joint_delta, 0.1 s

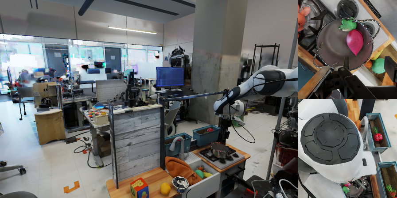R joints -34 54 2 -78 4 133 -82, 623 -387 347, 3 5 -100, -73 69 1, 58. Camera 8 585 886, 85 -47 -22, -49 -87 0

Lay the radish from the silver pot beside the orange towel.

R496558503591500460491499
